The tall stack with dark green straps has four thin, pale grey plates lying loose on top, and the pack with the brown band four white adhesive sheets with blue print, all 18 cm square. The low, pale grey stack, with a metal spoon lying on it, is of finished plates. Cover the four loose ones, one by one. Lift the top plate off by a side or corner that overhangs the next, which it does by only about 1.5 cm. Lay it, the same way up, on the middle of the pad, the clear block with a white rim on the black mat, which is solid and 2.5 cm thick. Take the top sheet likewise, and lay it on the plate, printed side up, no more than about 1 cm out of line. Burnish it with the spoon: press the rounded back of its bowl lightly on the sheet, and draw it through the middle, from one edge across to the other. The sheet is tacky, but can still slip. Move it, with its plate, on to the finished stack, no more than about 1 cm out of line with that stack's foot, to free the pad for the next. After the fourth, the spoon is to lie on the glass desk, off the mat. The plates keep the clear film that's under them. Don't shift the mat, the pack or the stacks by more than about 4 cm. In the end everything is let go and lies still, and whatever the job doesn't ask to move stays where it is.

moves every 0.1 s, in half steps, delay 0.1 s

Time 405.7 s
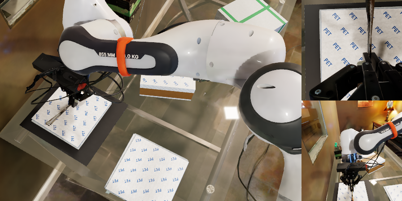C563 R451683339478590463414500551008e558588294

R497502497493498505492
R495500498495498504492
R497498497
R497496497
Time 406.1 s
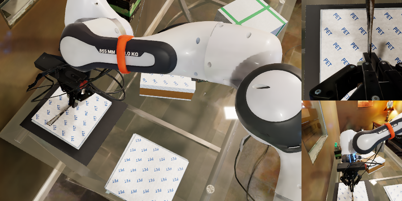C563 R451684339477589460413500549008e557590295

R499494498
R499494498
hold
hold
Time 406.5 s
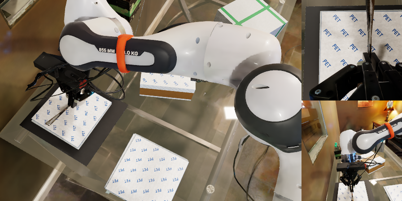C563 R451683339477588460413500549008e557590295

R504500500
R504500500
R504500500
R504500500
R504500500
R504500500
R504500500
hold
hold
hold
hold
hold
hold
R501504497
R501504497
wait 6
R501528502
R501530502
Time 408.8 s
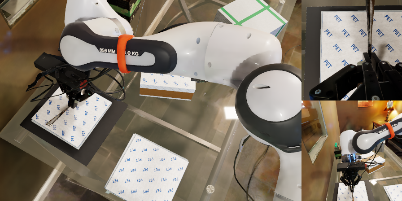C563 R451683339477588459413500549008e557590295

R497530503
R495526504
R494526500
R492526496
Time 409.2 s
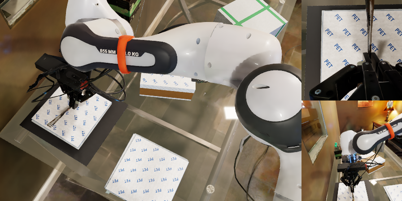C563 R451684338477588459413500549008e557590295

R486526486
R481526477
R473524463
R467522452
R463520441
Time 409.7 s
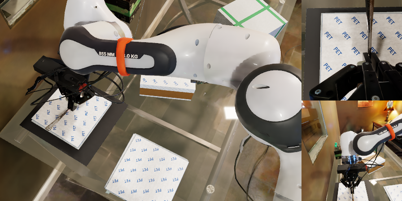C563 R449685335477588459413500549008e557590295

R460518438
R459514436
R458510439
R458506439
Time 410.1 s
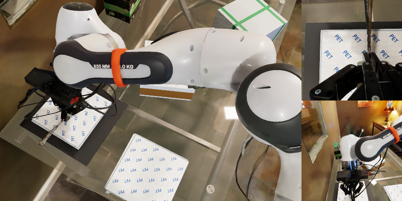C563 R446686328477588458413500549008e557589294

R457502441
R458506443
R459506447
R467506463
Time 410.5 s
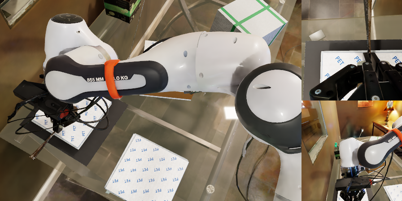C563 R440687318477588458413501549008e556588294

R471502468
R471502473
R471500473
R473498480
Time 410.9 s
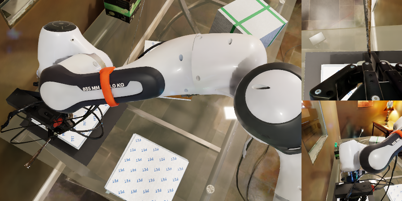C563 R438687314478588458413501549008e556588294

R475498484
R475500486
R475500486
R476500488
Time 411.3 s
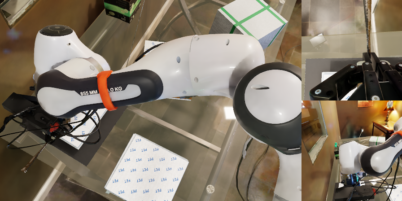C563 R437687311478588458413501549008e555587294

R475502486
R474502486
R477504489
R478504491
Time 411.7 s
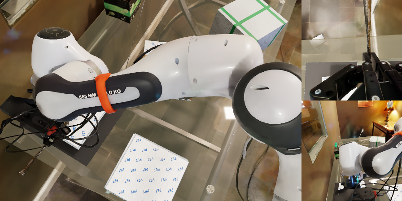C563 R436687309478588458413501549008e555587294

R479504495
R482506496
R482506498
R482506498
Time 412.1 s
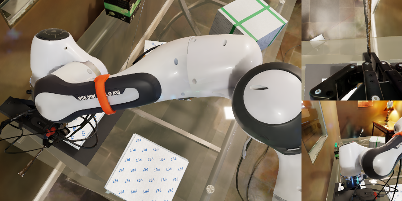C563 R436687309478588458413501549008e555587294

R482506498
R482506498
R500500500500500500492
R500500500
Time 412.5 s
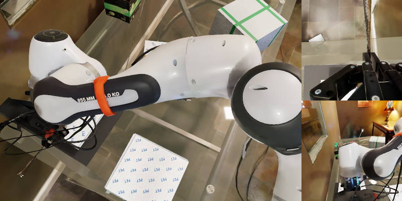C563 R435687308478588459413501549008e554587294

hold
hold
hold
hold
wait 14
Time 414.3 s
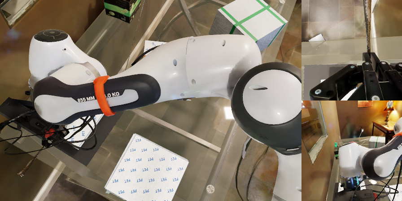C563 R435687308478589459413501549008e554587294

hold
R497498499
R497496499
R499484498
R502472499
R518456504
R533440509501502502492
R569438519504506500492
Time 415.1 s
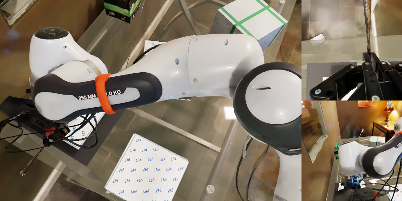C563 R437685309478588459413502549008e556586293

R601442524508508497492
R634458529511510494492
R654472530514512491492
R660492530515514490492
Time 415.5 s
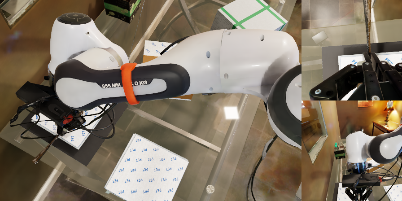C563 R453679317476589462417502555008e569581290

R661506532517516489492
R654518535522514490492
R646526537522514490492
R634536538522512490492
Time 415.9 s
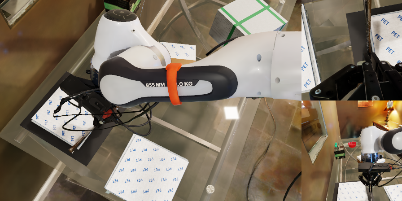C563 R475681323478592467422504563008e582576283

R625542539520510490492
R604548534519506493492
R586550530516504496492
R559548521515500499492
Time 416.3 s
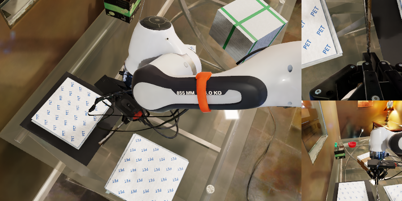C563 R494689329480594474428504569008e590573278

R538546516513496500492
R516534509511494500492
R501524504509494501492
R491512503508494504492
